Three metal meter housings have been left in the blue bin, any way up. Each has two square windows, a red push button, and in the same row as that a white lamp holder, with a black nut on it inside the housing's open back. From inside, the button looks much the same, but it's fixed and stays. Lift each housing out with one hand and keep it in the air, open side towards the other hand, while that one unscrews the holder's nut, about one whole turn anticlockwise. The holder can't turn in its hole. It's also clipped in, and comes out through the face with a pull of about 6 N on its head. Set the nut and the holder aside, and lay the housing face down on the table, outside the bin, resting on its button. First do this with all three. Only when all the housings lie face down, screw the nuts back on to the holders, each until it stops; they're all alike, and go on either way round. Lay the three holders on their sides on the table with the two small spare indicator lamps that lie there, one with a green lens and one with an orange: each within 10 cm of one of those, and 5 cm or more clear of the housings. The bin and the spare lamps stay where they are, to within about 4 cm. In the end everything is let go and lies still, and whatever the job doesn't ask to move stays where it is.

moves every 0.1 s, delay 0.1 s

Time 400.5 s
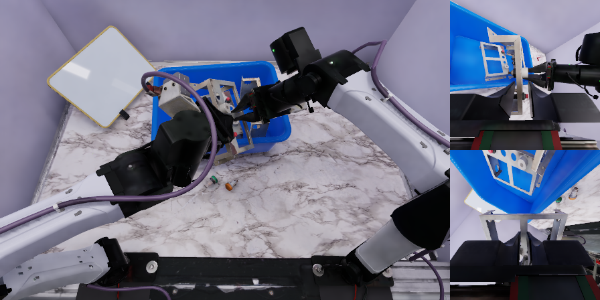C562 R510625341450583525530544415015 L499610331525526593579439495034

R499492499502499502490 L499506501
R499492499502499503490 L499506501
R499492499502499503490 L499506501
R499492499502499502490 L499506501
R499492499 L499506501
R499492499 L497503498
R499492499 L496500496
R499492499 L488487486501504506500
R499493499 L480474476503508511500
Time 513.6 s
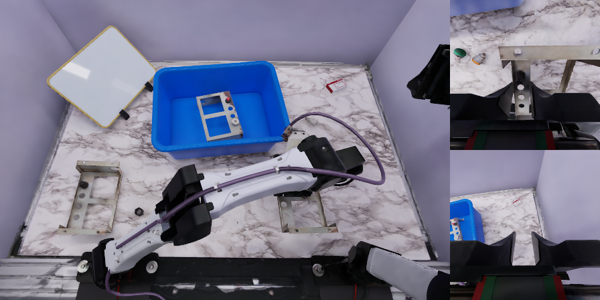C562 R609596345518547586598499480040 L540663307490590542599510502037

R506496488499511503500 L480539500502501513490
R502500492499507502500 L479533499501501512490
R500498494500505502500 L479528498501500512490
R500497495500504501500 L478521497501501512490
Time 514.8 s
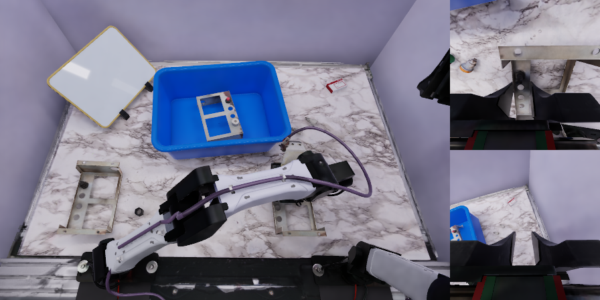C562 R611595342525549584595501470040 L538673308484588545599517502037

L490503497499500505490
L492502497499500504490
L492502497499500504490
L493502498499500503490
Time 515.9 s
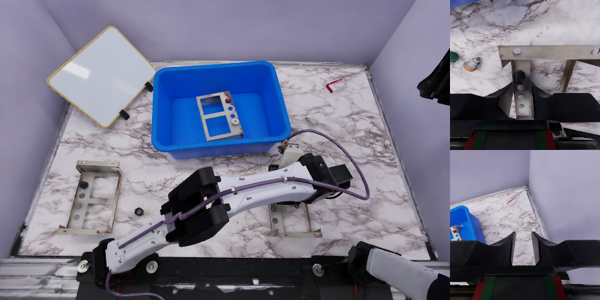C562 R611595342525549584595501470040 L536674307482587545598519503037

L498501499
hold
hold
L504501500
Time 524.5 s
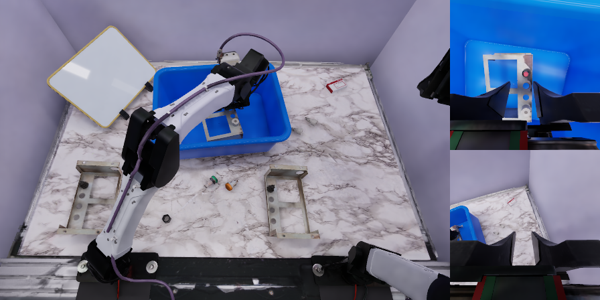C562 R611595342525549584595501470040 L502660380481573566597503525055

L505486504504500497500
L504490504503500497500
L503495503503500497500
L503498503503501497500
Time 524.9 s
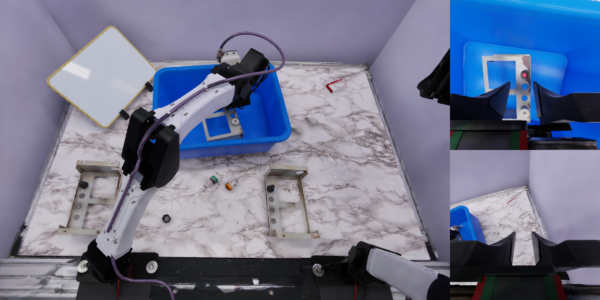C562 R611595342525549584595501470040 L502659381481572566597502525055

L503501503502500498500
L502502502
L502503503
L502506503
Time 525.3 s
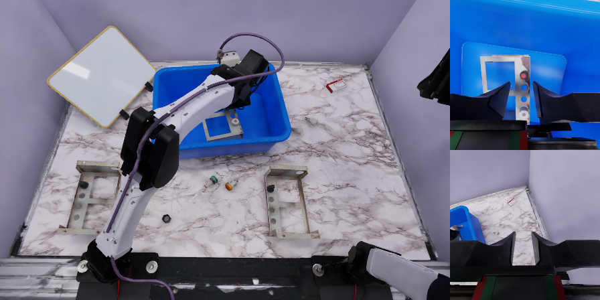C562 R611595342525549584595501470040 L503660381482572567597500525055

L501508502
L500508501
L500507500
L500505500
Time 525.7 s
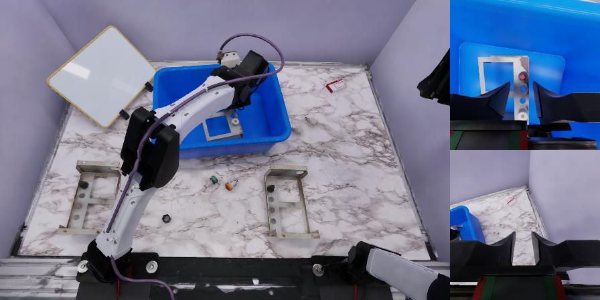C562 R611595342525549584595501470040 L503661382483571568597500525055

L500505500
L500505500
L500505500
L500504500
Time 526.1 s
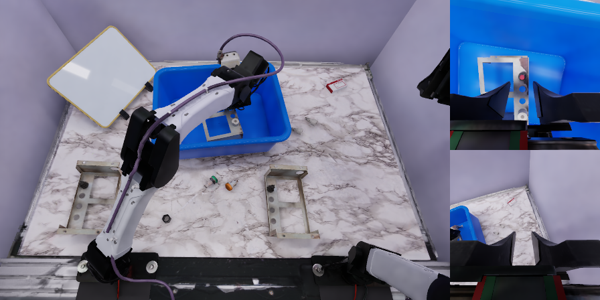C562 R611595342525549584595501470040 L503661382483571568597499525055

L500504500
L499504499
L499504499
L499504500
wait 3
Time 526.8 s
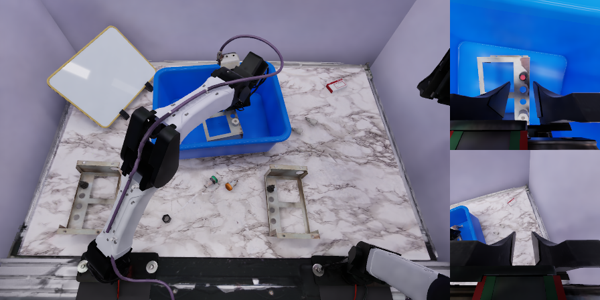C562 R611595342525549584595501470040 L503662382482571568597500526055

hold
L502500500500501499460
L502500500500501499460
L501500500500501500460
L501500500500500500464
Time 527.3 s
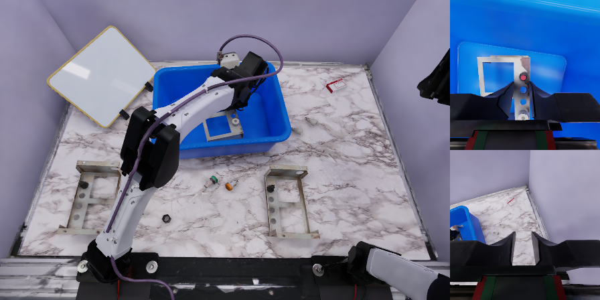C562 R611595342525549584595501470040 L503662382483571568597499525036

L501500500500500500464
L501500500500500500464
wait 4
L502494501
L503487502
L505474504
L505463506502501500490
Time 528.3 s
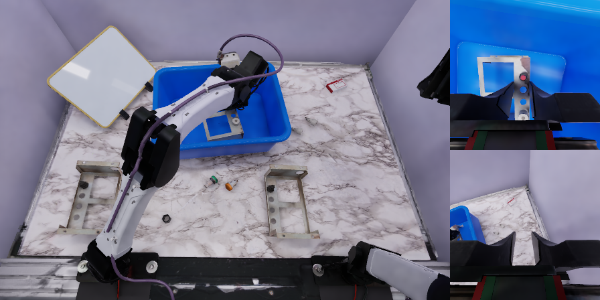C562 R611595342525549584595501470040 L504660383483572567597499525036

L502448503505502499490
L498439498507503499490
R485501498499497509500 L495434494508504499490
R471502495498494519500 L495419494511505498490
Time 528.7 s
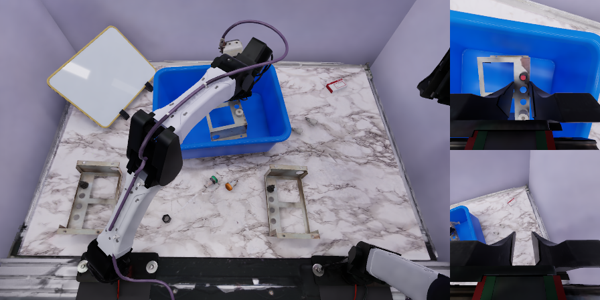C562 R611595342525549584596501471040 L505653384485571569597498523036

R452501491496490531500 L496400495516505495490
R437497487495487541500 L497387496519505492490
R429494484493487546500 L497382491522504483490
R425495482490487548500 L498383486523503475490
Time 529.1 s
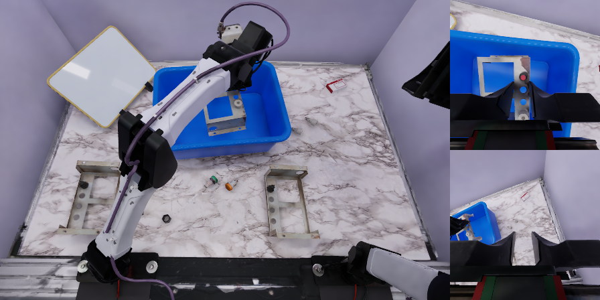C562 R599595341502554584594528480040 L505633384492564577598491519036

R424497480485487549500 L499388478524502463490
R422497479482487548500 L500390476525500453490
R422495478478487547500 L502403476527501446490
R423493477475488546500 L505412477528502442490
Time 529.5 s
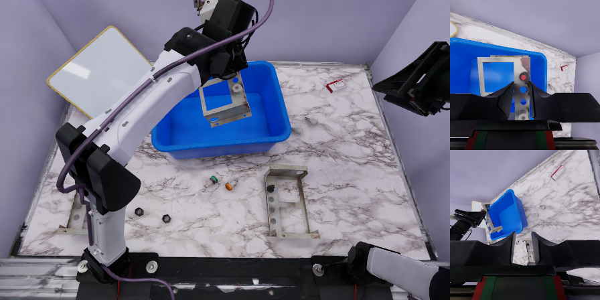C562 R580597339469557576576563484040 L502609375510552585590459514036

R424491476471488545500 L507431476529506441490
R426490476468489543500 L508441474530509441490
R427489475465489541500 L507448472530512442490
R429488475463489539500 L505447468531515443490
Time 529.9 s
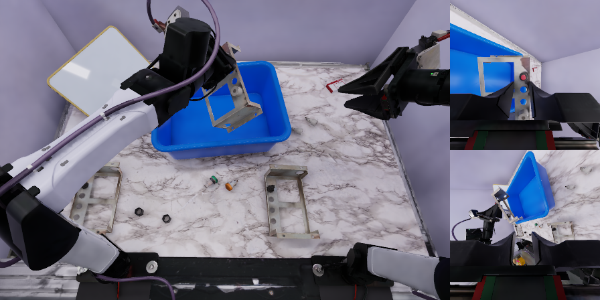C562 R560598336439555557549583473040 L500608365531532590563423506036

R431488475460490536500 L504441464532518444490
R432490475456489534500 L502437459533520445490
R434493476454489530500 L499435455532522449490
R435496478452488527500 L496435452531523452490
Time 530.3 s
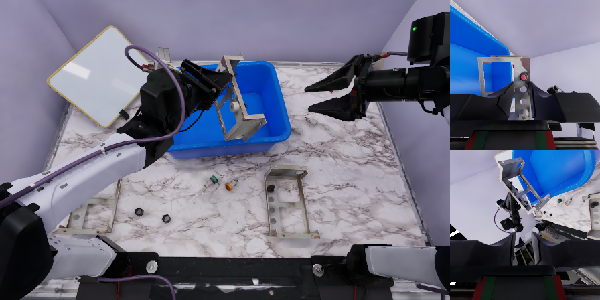C562 R540596332418547531528581449040 L500611358547505588528404491036

R444496480457489523500 L495435454529523458490
R451495482462489520500 L495435457527522463490
R464493485470491516500 L498441464524519470490
R472492487476492513500 L498454468519516477490
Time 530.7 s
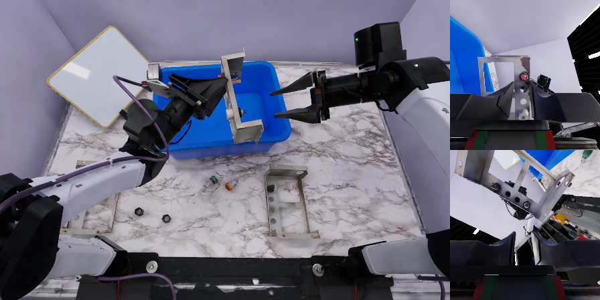C562 R524598329408537508520565427040 L499602350558475578493404474036

R483493490483494509500 L497465475514511484490
R490495491487496506500 L496471480511507488490
R494497492490497504500 L495476485509504491490
R496499491492497503500 L495482489507503493490
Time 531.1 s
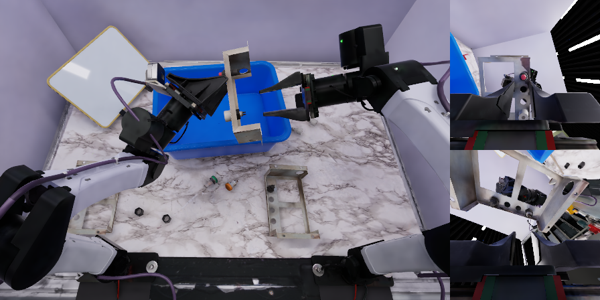C562 R520596329405532503517560422040 L499597346561464571482407469036

R496500491492497502500 L496486491505502494490
R496500490493497502500 L496488492505502495490
R497500491494497501500 L496489493504501496490
R498501493495498501500 L497491495504501497490
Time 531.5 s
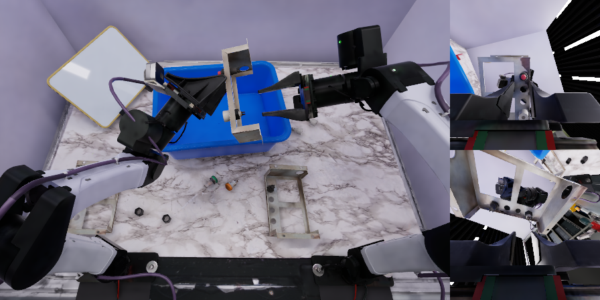C562 R519597327405530500518557420040 L499595345561461569478408467036

R500499496 L498493497502500498490
R501500498 L499496498
hold
hold
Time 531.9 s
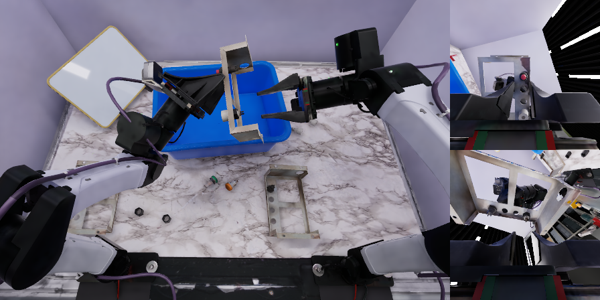C562 R519596327404529499518555419040 L498593344560458568476409465036

hold
hold
hold
hold
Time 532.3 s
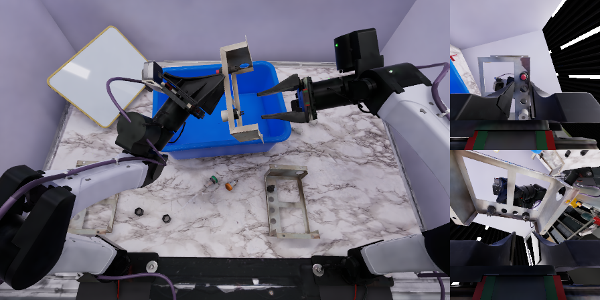C562 R519597326404529498518554418040 L498593344560458568476409465036

R491504498502499502500
R485508497503498503500
R480510496504498504500
R484502498505499504500
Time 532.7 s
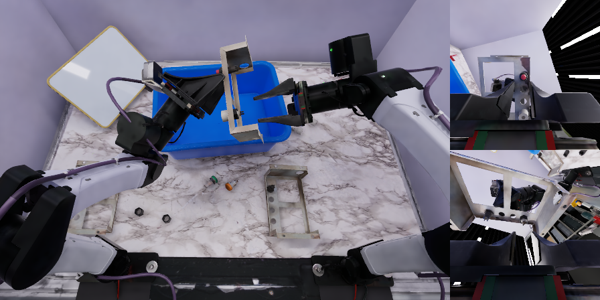C562 R516601325404529495520552417040 L498593344560458568476409465036

R488495502506501504500
R491491503507502503500
R494492502506502502500
R496493501505501501500
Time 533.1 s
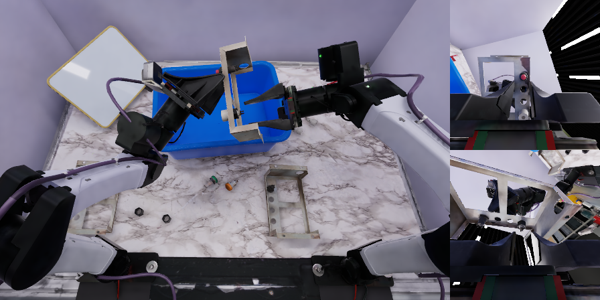C562 R512601325404526495519554418040 L498594344560459568477409466036

R498495502505502501500
R499495502504502501500
R495497502504502501500
R493497501504502500500
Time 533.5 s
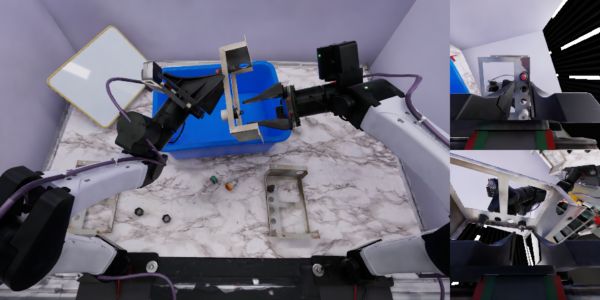C562 R512601325403525495519555418040 L498593344560458568476409465036

R491498501504502500500
R490499501504502500500
R490501503503502500500
R490501503503502499500
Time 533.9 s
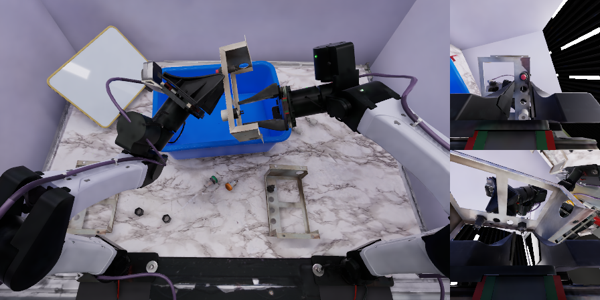C562 R509601324403525494519555419040 L498593344560458568476409465036

R493500504503503499500
R495501505503503499500
R497501505503503500500
R498501505503503500500
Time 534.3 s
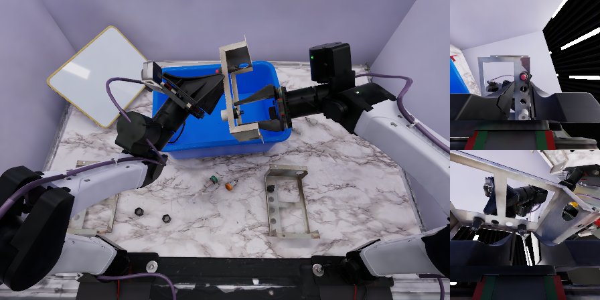C562 R508601324403525495519556419040 L498593344560458568476409465036

R498501504502502499500
R498500504502502499500
R499499503
R499498502
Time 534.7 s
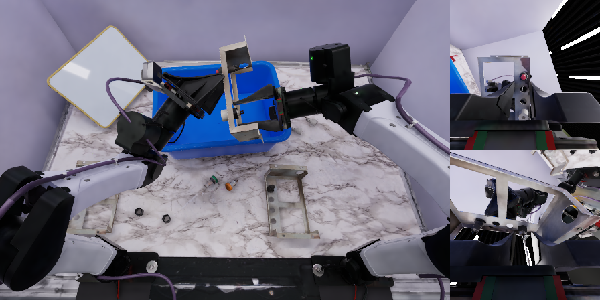C562 R508602325403526496518556419040 L498593344560458568476409465036

R499498502
R500497501
R500497500
R500497500
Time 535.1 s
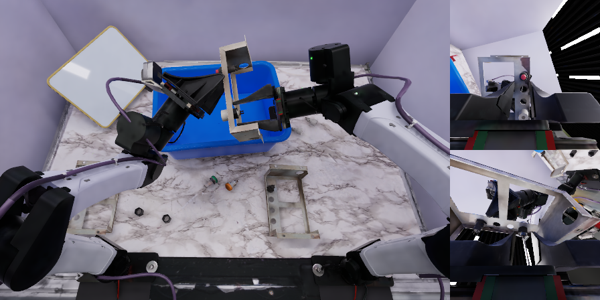C562 R508602325404526497518556419040 L498593344560458568476409465036

R500497500
R500497500
R500497500
R499496500501499502460
R499494501501499502460
R499494501501499502474
R500495500501499502481
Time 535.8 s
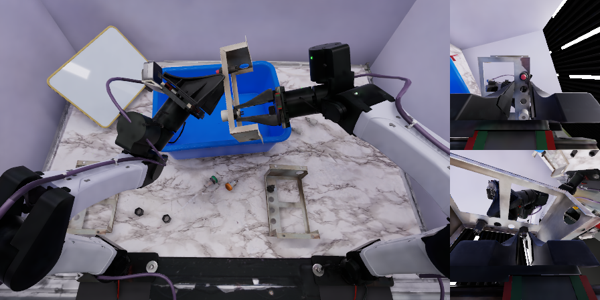C562 R507602325404526497518556419020 L498593344560459568477409465036

R500495500501499502481
R500495500501499502481
R500495500515495503490
R500495500529492504490
R500495501547487506490
R501496502560484506490 L500502502
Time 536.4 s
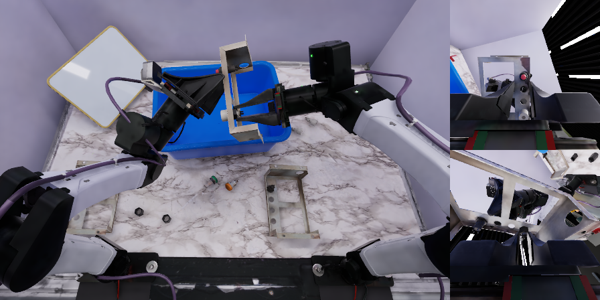C562 R507600326403526497520569431020 L498592343560457568476410464036

R501497503566482506490 L501503502
R502498502568482506490 L502505502
R502499501567482506490 L503505501
R503499501568482506490 L503505501
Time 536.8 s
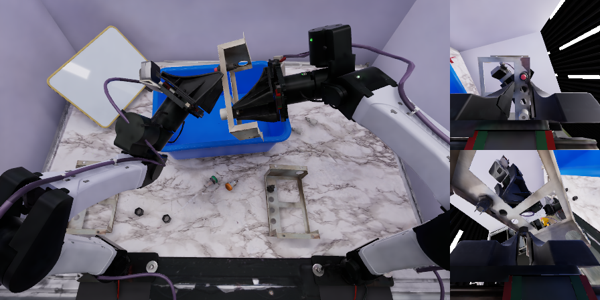C562 R506597327403525498525596486020 L497592344559457568475410464036

R503498500567482506490 L502505501
R503498500567482505490 L502505502
R503498501567482506490 L502505502
R502497501568482506490 L501503502
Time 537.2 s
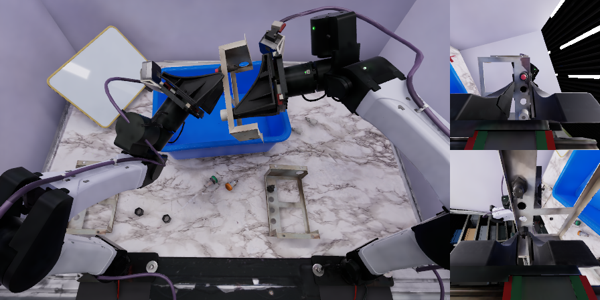C562 R506596326403524496519586547020 L498593344560457568476410465036

R502497499568482506490 L501502501
R503495497569483505490
R502494496570483506490 L500498499
R503494495570483506490 L499497499
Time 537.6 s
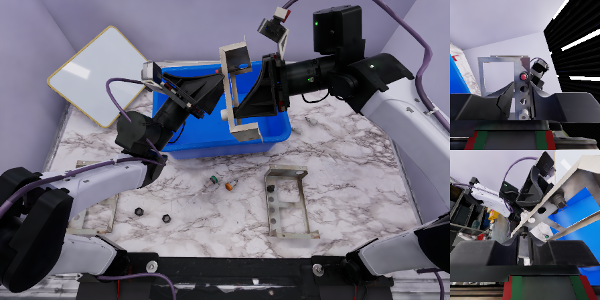C562 R506595325403524495507544589020 L498594344560459569477409466036

R503495495568483506490 L500498499
R504498495566484506490
R504499495558486505490
R504499496551487505490
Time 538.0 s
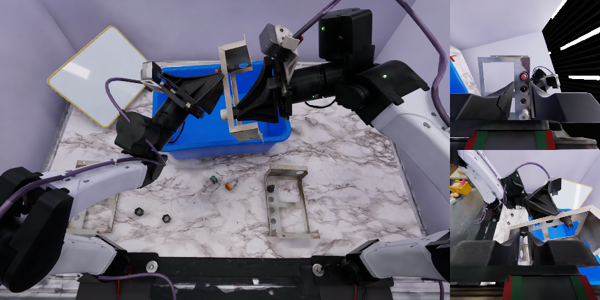C562 R507594322403525495491487599020 L498593344560458568476409466036

R503499497540490504490
R502499498533492504490
R502498499523494503490
R502498499515496502490
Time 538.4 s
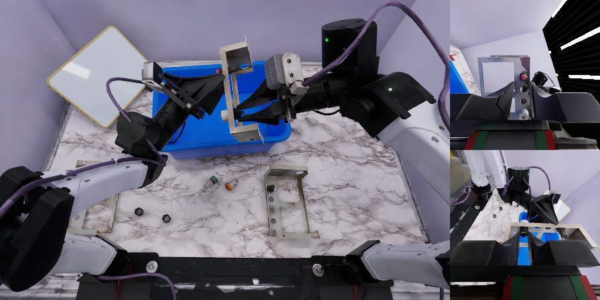C562 R507595321403525495484458589020 L498593344560458568476409466036

R502498499510497502490
R502498499506498502490
R502498498505499502490
R502498498504499502490
